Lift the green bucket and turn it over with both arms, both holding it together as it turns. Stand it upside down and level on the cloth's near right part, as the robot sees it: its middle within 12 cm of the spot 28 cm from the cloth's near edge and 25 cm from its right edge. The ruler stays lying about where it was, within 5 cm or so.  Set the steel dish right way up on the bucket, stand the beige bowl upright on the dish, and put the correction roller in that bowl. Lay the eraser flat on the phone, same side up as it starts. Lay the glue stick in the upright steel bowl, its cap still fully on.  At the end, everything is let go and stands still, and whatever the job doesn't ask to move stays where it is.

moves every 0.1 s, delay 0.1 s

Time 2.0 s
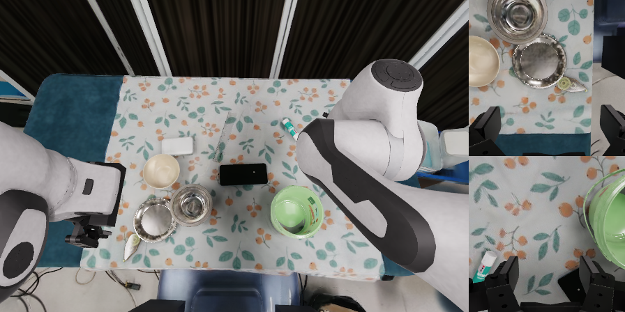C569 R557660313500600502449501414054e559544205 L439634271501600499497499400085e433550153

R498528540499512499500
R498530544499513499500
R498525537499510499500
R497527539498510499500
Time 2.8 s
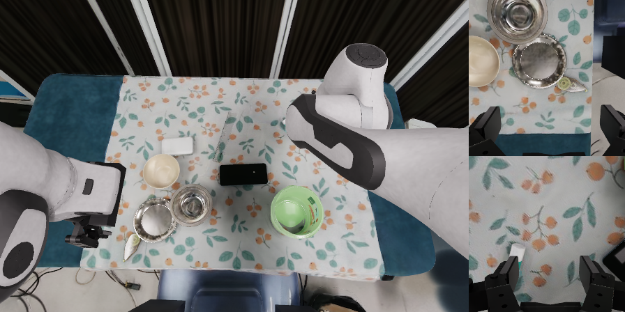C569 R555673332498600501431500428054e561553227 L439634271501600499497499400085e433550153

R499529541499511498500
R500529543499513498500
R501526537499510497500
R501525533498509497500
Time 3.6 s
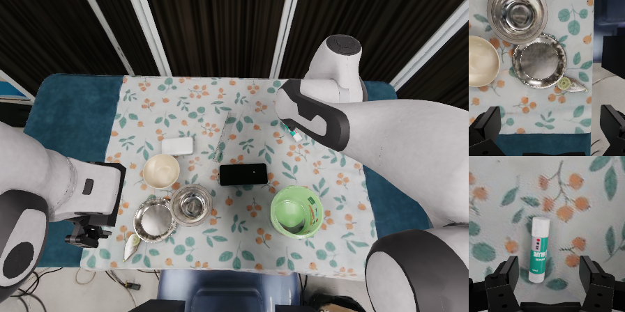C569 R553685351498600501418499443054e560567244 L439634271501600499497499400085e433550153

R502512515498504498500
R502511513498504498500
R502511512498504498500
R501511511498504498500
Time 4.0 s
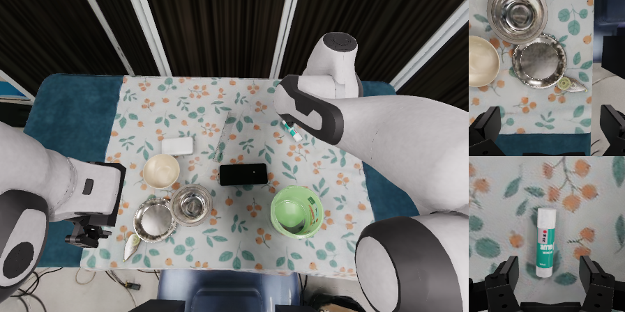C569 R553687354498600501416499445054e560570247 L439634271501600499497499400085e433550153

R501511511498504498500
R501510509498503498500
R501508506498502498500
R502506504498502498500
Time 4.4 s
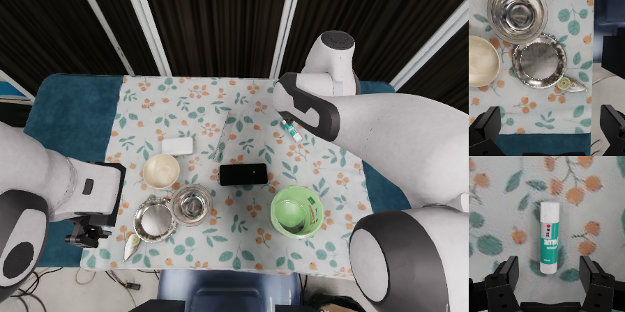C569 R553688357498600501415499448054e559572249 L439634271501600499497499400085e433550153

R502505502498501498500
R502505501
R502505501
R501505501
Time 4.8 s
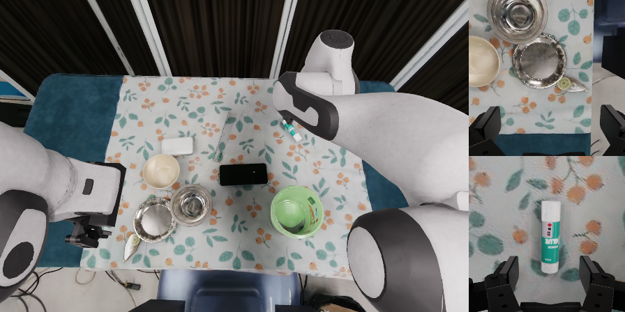C569 R553689357498600500415499448054e559573250 L439634271501600499497499400085e433550153

R501504502
R501503501
hold
hold
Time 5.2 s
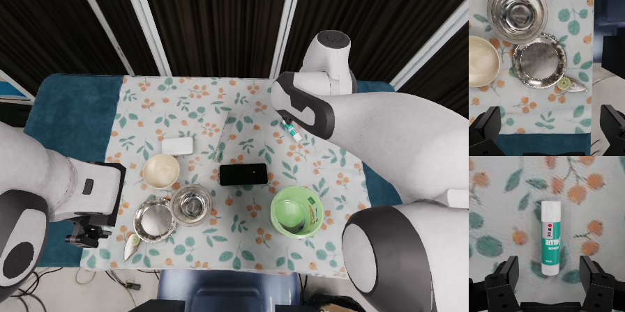C569 R553690357499600499414499449054e558575251 L439634271501600499497499400085e433550153

R501498500
R501498499
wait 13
R499514497500501500500 L489504503
R499529495 L478509506
R498530496 L477509507
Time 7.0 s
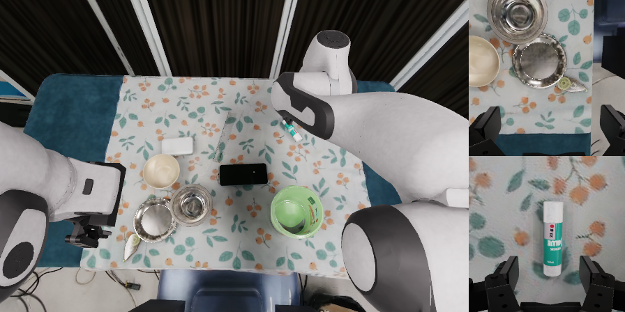C569 R553691357500600499414499449054e558575251 L438634271502600499497500400085e433550153

R498537500 L469513509
R498540505 L466517510
R499536506 L464519511
R499531505 L463520511
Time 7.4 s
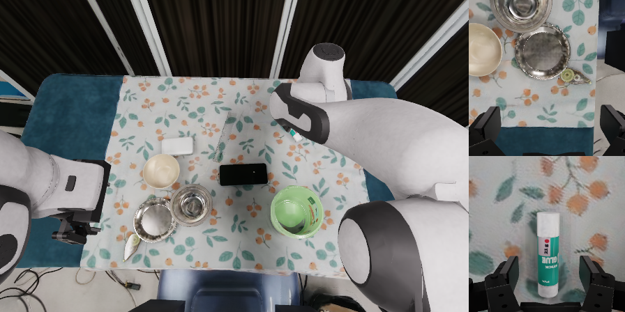C569 R553699355500600498414499449054e558577253 L431635273502600500498500400085e433550155

R499521505 L464520511
R499513505 L465519511
R499507506 L468516510
R499505506 L471514509
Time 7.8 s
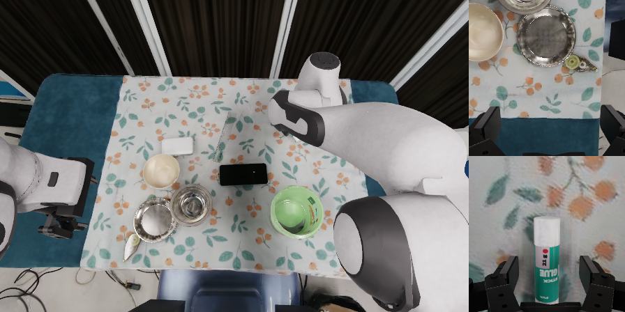C569 R553704354500600497414498449054e558580254 L422640276502600500498500400085e433548159

R499505506 L472512509
R499505506 L473511510
R499506504 L472511510
R499506503 L472511510
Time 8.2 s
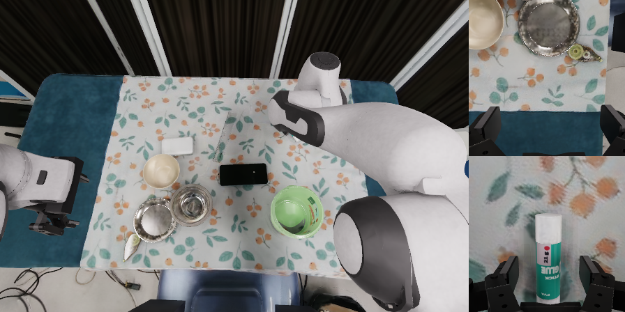C569 R553704355500600499414499449054e558580254 L416643277502600500498500400085e432546163

R499505502 L474511509
R500503501 L476510508
R500501501500501500460 L479509508
R501499502500501500460 L480508507
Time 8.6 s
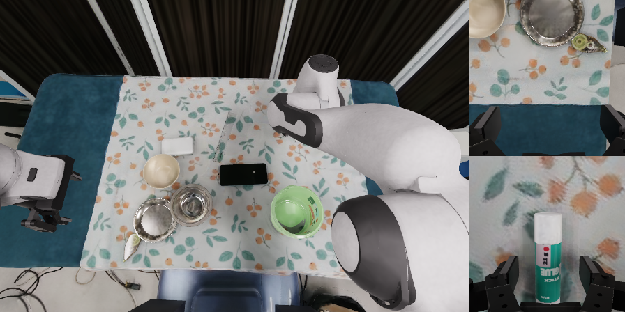C569 R553706355500600499414500449052e558581255 L410645279503600500498500400085e432545167

R501499502500500500460 L481508507
R500499502500500500464 L480508506
R500499502500500500478 L480508506
R500499501500500500478 L480509506
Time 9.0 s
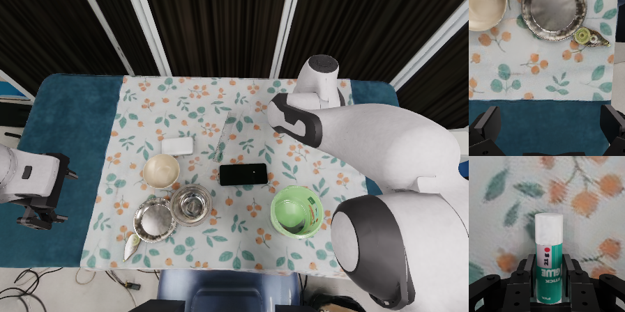C569 R553706355500600499414500450022e558581255 L407646280503600500498500400085e432544169

R500499501500500500478 L480509506
L480509506
R497485498 L481508506
R494471495 L482508506
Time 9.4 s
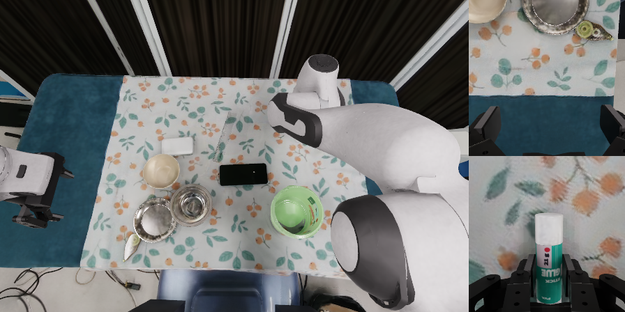C569 R553706356500600500414500450022e558581255 L404647281503600500498500400085e431544172

R492460492 L483507505
R483456482499498500490 L486506504
R475458472 L488505503
R469464463498497500490 L490504503
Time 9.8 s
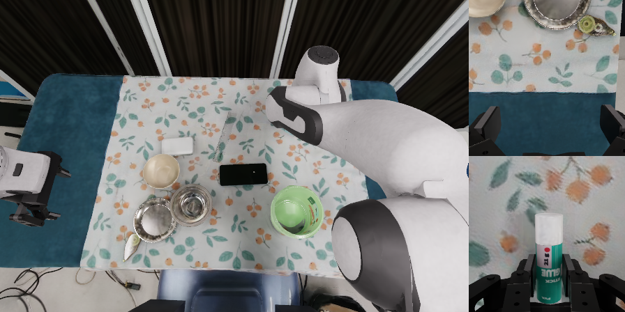C569 R549697357500600501414501448022e556577252 L402648282503600500498500400085e431543174

R465471455498497500490 L491504503
R465474451498497500490 L492504502
R466475450498497500490 L495503502
R466476451499497500490 L497502501
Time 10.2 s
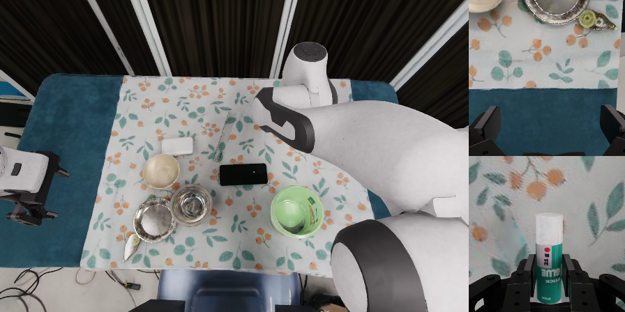C569 R538690349500600500416501446022e553569246 L399649282502600499497500400085e430543175

R466478452499496500490
R467479453500496500490
R466482453500496500490
R466485453500496500490 L501499499
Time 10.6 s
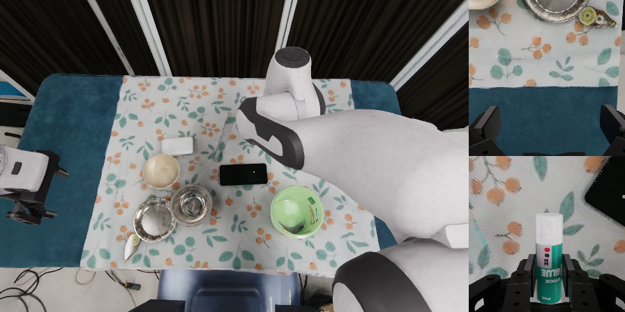C569 R528686341500600499418500443022e550564240 L399650283501600499497499400085e430543176

R466487454500497500490 L501499499
R466489454500497500490 L501499499
R466491454501496500490 L501499499
R467492455501496500490 L501499499
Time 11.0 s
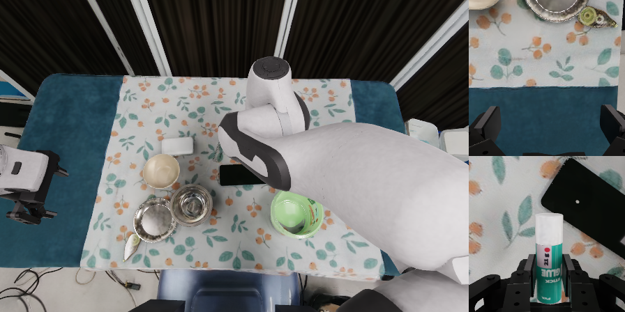C569 R517684331500600499419500441022e547560235 L399650283501600499497499400085e430543176

R467494454501496500490 L501499499
R468495454501496500490 L501499499
R468495455501496500490 L501499499
R468496456501496500490 L501499499
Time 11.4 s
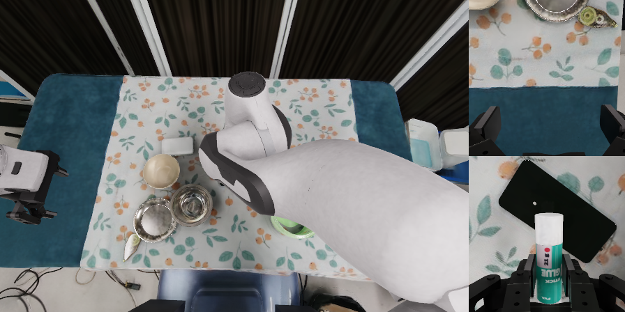C569 R503684320500600499422499438022e544557230 L399650283501600499497499400085e430543176

R469497456501497500490 L501499499
R469498457501497500490 L501499499
R470500457501496500490 L501499499
R470501457501496500490 L501499499
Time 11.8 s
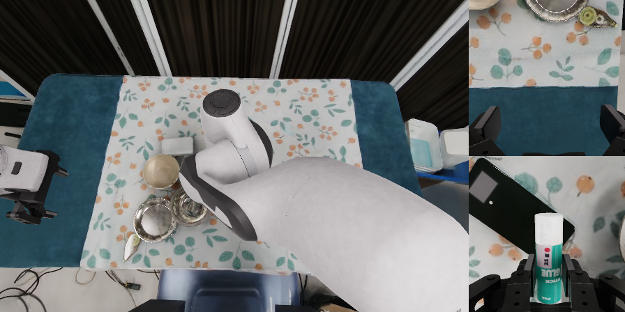C569 R493684312500600499424499436022e541556227 L399650283501600499497499400085e430543176

R471502458501496500490 L501499499
R471503459501496499490 L501499499
R471504459501496499490 L501499499
R473504462501497500490 L501499499
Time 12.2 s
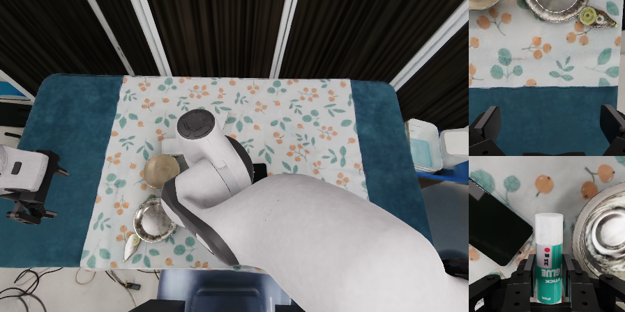C569 R482687303500600499426499433022e538556225 L399649283501600499497499400085e430543176

R482503470
R486503474501498500490
R490503478 L502501499
R491504480501498500490 L502501498
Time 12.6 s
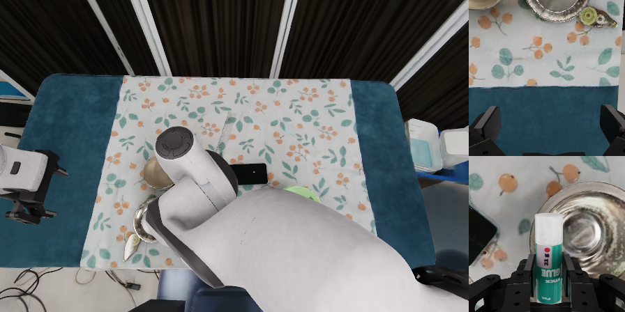C569 R473688295500600500428500431022e535556224 L399649283501600500497500400085e430543176

R491504480 L502501498
R492504482 L501501499
R494504484
R495505486500498500490
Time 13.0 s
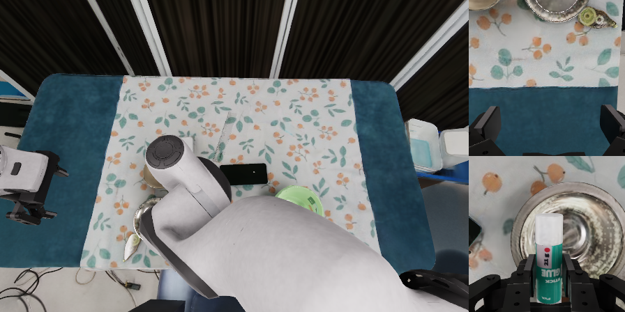C569 R470689292500600500428500430022e534556223 L399649282501600499497499400085e430543176

R496505486
R496506487
R496506487
R498505489
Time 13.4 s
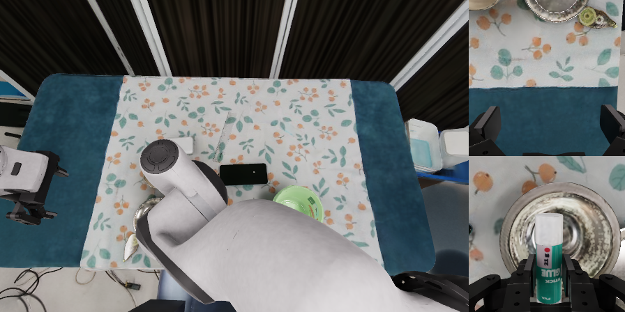C569 R468689290500600500429500430022e534556223 L399649282501600499497499400085e430543176

R499505490
R501504492
R502504493
R502503493
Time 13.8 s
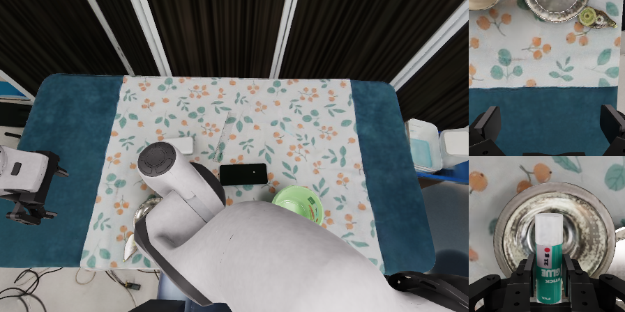C569 R467690289500600500429500429022e533556223 L399649282501600499497499400085e430543176

R502503493
R502503493
R502502495
R503500498
R503498500
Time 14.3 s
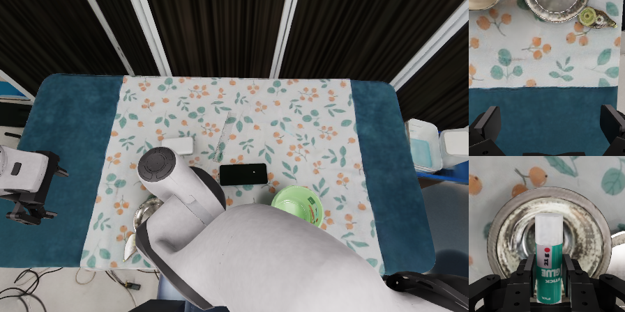C569 R467691287500600500430500429022e533556223 L399649282501600499497499400085e430543176

R502497502
R501497501
R500497500
R500497499
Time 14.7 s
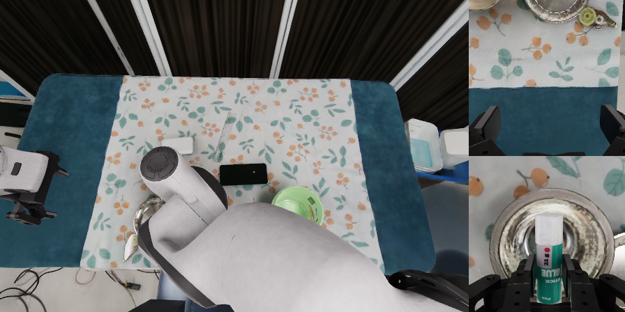C569 R468691287500600500429500429022e534556223 L399649282501600499497499400085e430543176

R500497499
R500497500
R501497500
R501498500
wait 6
R499508499
R497516500
R496522501
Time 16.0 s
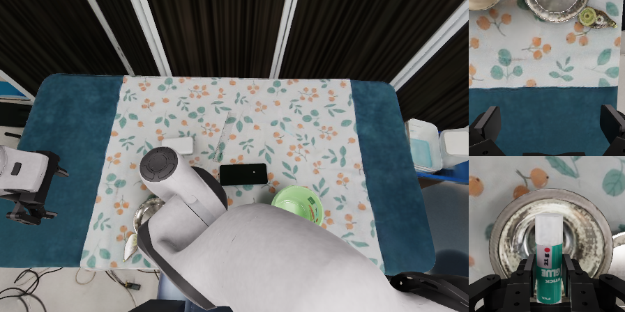C569 R468691287500600500429500429022e534556223 L399649282501600499497499400085e430543176

R495527502
R493529504
R493529505
R493525505
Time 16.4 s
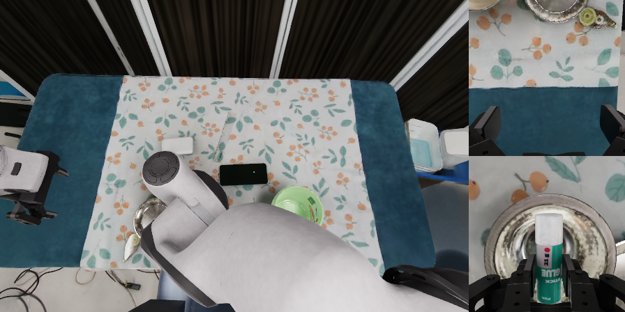C569 R468694286500600500430500428022e533557224 L399649282501600499497499400085e430543176

R493521506
R493517506501501500515
R493514507501501500515
R493512507501501500515
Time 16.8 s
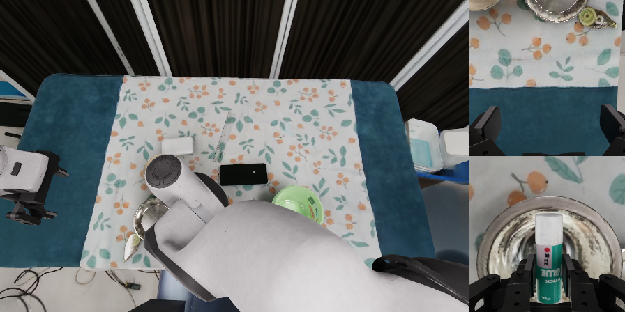C569 R468698286501600499431500428026e532558226 L399649282501600499497499400085e430543176

R493511507500502500507
R493511507
R493511507
R493496506
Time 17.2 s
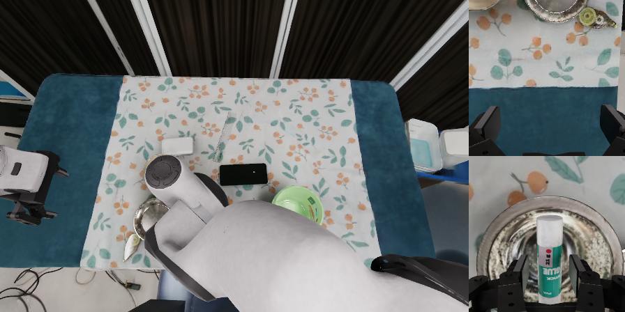C569 R468698286501600499430500428037e531558226 L399649282501600499497499400085e430543176

R494479505
R496462503
R500462500
R502453495500499502500 L515505500500500497500
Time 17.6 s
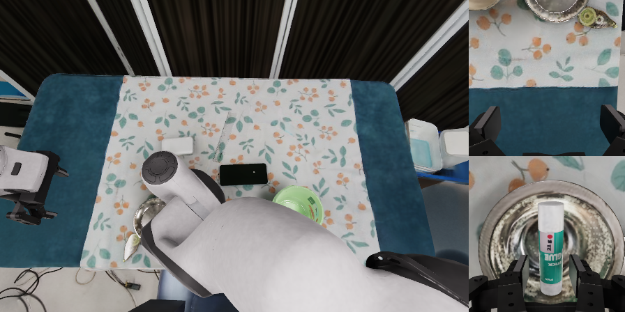C569 R466696288500600501430501429037e531558226 L399649282501600499497499400085e430543176

R503447491499498504500 L529511500499501493500
R504442488499497505500 L542516499498501490500
R506453486498497504500 L536515499498501491500
R509452486498496506500 L537517498498501490500
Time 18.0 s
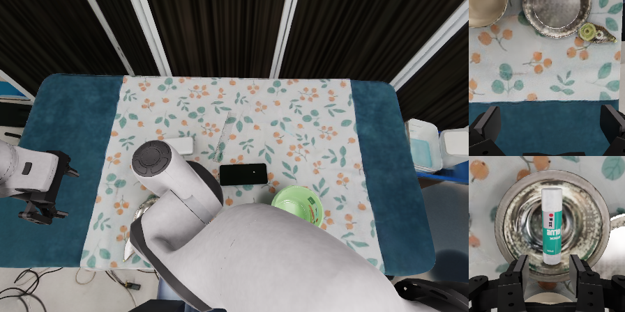C569 R465684290498600503430501429037e534554221 L406651283506600499496499400085e430543176

R510452485498495507500 L538519499498501489500
R510448485498494509500 L543521500498501487500
R511457485498495507500 L533519501498502489500
R516456483499494508540 L532521502499502489500
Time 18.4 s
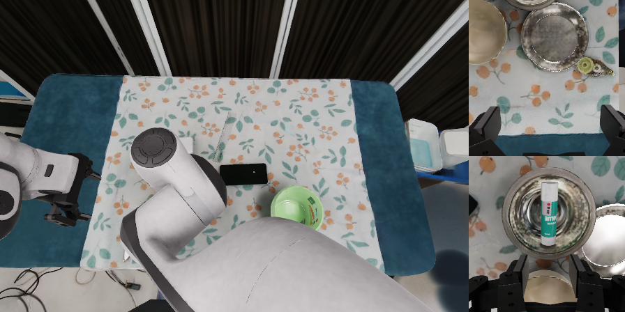C569 R464672291492600504432497427037e539550214 L418655282516599497496497400085e429543177

R521457482500493509540 L533523504499503489500
R525454481501492511540 L538526505499503487500
R524462482501494508534 L528523506499503490500
R533469480501494508521 L529524506499502490500
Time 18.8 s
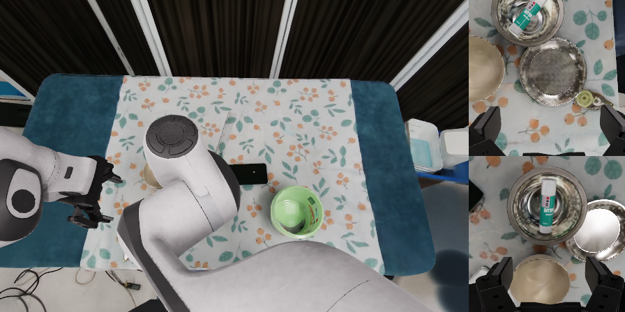C569 R467660291483598504436492424070e544546206 L430658281527596495494496400085e428543179

R541476478501493509509 L531525507500502489500
R549481478501492510500 L537527507500502487500
R543485481502494508500 L527524506500502491500
R546488482503495508500 L527525505500502491500
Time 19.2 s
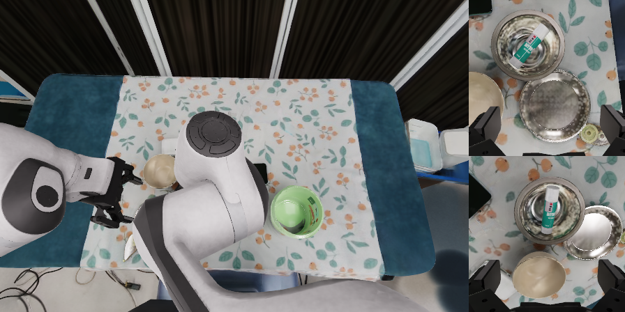C569 R476654289475597504441489420085e550543197 L442662281537593493492495400085e428542183

R546491480503495509500 L529525506500502490500
R550494480503494510500 L535526507500502488500
R541495482503495508500 L525524506501502491500
R543495482504495509500 L525526507501502492500
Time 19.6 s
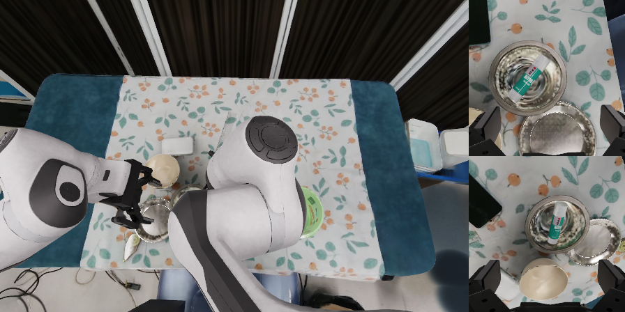C569 R490653287468595505445486417085e555542189 L454667281548587491490495401085e429542190

R542494482504495510500 L527526507501501491500
R547494481505495511500 L532527507500501490500
R538494482504496509500 L522524507500501493500
R539493481505496509500 L522525508501502493500
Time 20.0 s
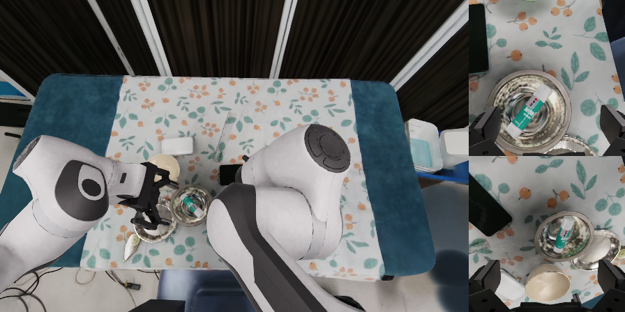C569 R500653286462592506449485416085e559542184 L463670280555583489489495401085e430542195

R539493480505495510500 L524525510501501492500
R543493479505494511500 L529525511501501491500
R535493480504495510500 L522523511501501493500
R536492480504495511500 L523524510501502494500
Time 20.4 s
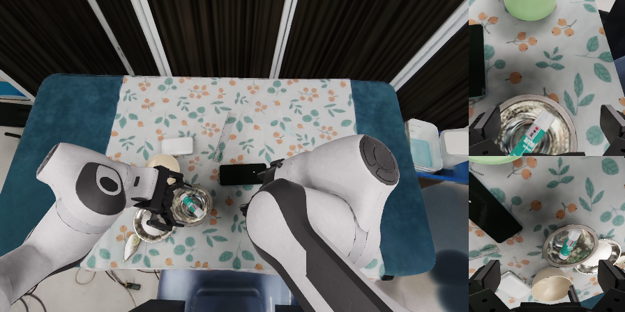C569 R512653285457590508452485414085e564542179 L472674280562577489488495401085e433543201

R536492480504495512500 L525524510501502493500
R540492480505494513500 L530524510500502491500
R530492481504495511500 L523522509500502493500
R531491481505495511500 L523523510500502493500
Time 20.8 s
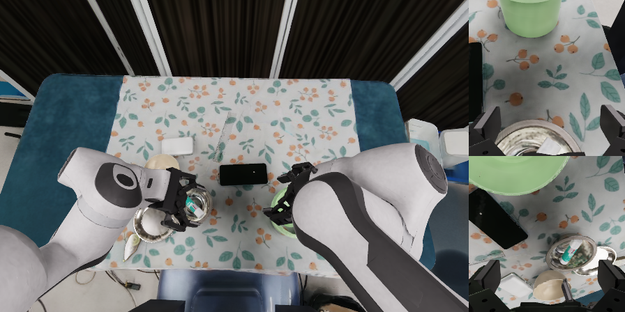C569 R527653283450586508456483412085e568543174 L482678280569572487486495401085e437544209

R531491481506495512500 L524523510501501493500
R536491481507494513500 L527524510501501492500
R528491483506495511500 L521522509501501494500
R529491483507495511500 L521523509501501494500
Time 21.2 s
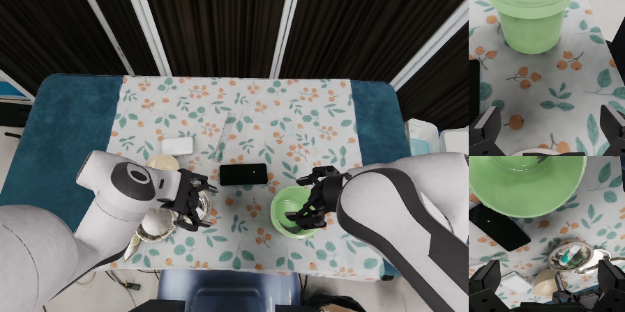C569 R537653281445583509460483410085e571544172 L489680280573567486486496401085e440546214

R529491483507495511500 L522523510501501493500
R534491482508494512500 L525524510502501492500
R527491484507495510500 L519522509502501494500
R530493486507494510500 L518523509501500495500
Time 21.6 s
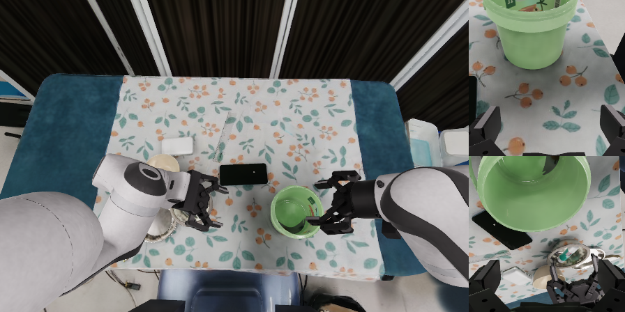C569 R548654279438578511463483409085e573544171 L496683280578561485484496401085e443548220

R531496487508493510500 L518523509501500495500
R536499488509493511500 L521522509502500494500
R529500491507494509500 L515520509502500495500
R528511493507494509500 L516521508502500495500
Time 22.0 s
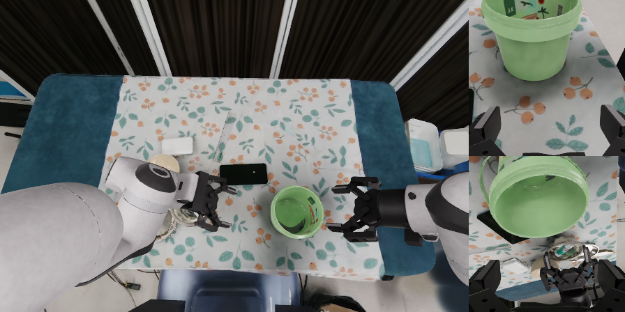C569 R558653276431571513467486407085e575545170 L502685280581557485484496401085e446550224

R526521495507493510500 L517522509502500494500
R527530496508492512500 L520523509502500493500
R519525500506494510500 L515522509502500495500
R513531504506495509500 L513522509502500496500
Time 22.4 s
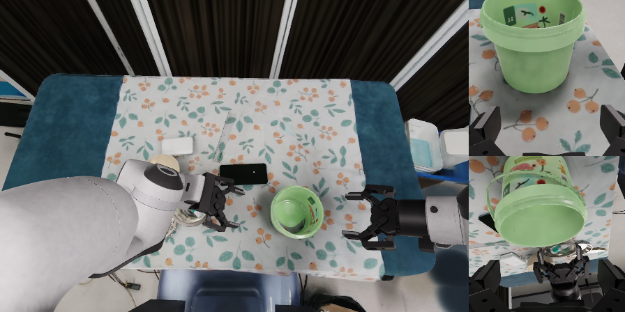C569 R567659273425564514472488405085e576544178 L508687280584552484483497402085e449553228

R505536507507495509500 L511521509502499496500
R501541508509494511500 L512519509502499496500
R501535507507495509500 L509518508502499497500
R502540507507496508500 L510518508502499497500
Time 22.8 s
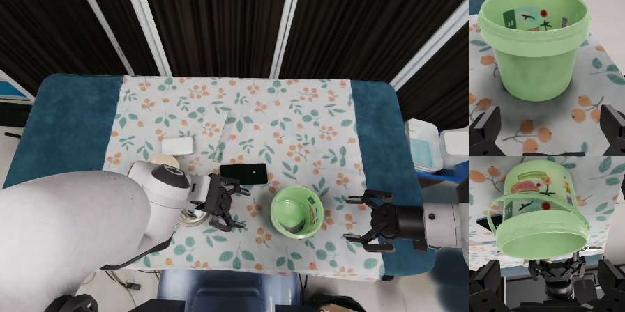C569 R570668272419557514476490403085e573544197 L512689280585549483483497402085e451555232

R500542509507496508500 L511519508502499496500
R498542509509497509500 L512519508503499495500
R498536508508498508500 L509519508503499496500
R498533508508498508500 L508520508503499497500
